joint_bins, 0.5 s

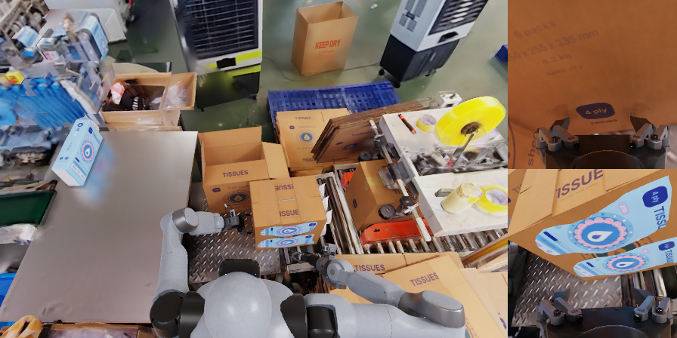R joints -72 -2 -6 127 105 -5 6, 337 -220 283, 51 44 -74, 11 -88 -46, 90. L joints 167 78 -57 -55 -75 -23 4, 564 -1 85, 30 -62 -72, -95 -12 -29, 90. Camera -114 -41 1619, 57 2 -82, 2 -100 -1

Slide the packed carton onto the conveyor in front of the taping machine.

128 128 128 128 128 128 128 255 132 134 126 134 128 128 125 255
